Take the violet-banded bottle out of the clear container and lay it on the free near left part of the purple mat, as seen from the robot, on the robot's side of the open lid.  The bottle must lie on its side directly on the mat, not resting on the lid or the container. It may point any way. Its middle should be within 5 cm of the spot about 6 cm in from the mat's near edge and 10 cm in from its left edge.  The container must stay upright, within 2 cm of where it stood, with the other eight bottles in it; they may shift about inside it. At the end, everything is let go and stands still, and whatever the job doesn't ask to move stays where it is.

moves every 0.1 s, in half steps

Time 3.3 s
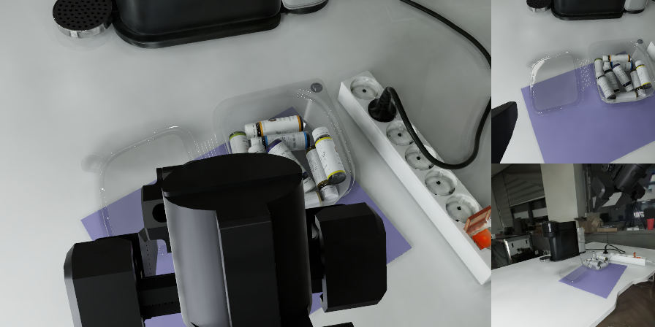C559 R494605302486562577599503515087

R499500504
R501502515497498497500
R501504529496494493500
R502510544493492492500
R505514558490490491500
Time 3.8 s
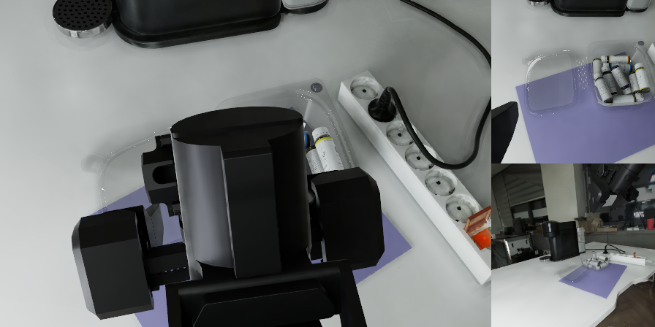C559 R495607309486566574598499519086

R509522569488486489500
R513532580487484487500
R515544588485482488500
R519556593483480489500
R525566593484480491500
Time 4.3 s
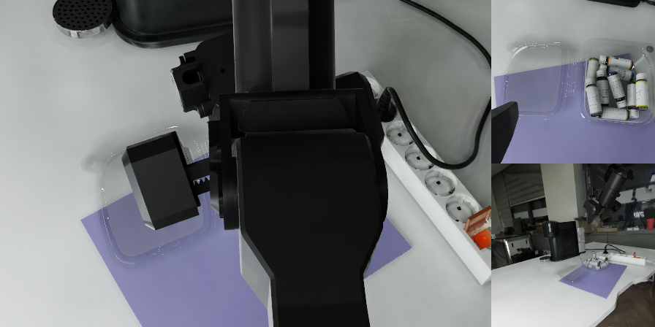C559 R499618330483577562594494534086

R533576590485480493500
R535586585487478492500
R540592579487480494500
R542598572489480498500
R540600562489480499500
